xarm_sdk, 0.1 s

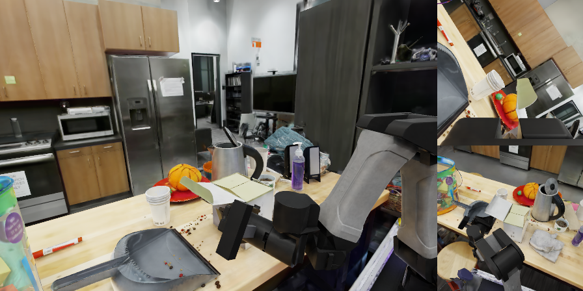R 349 251 154, 99 16 6, 4 -55 83, 0. Camera 5 548 449, 74 -62 -27, -65 -76 -4
arm.set_servo_cartesian([349.3, 250.9, 153.7, 86.0, -33.4, 101.5])
arm.set_gripper_position(0)

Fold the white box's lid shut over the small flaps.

arm.set_servo_cartesian([355.2, 259.3, 173.5, 87.4, -36.9, 101.3])
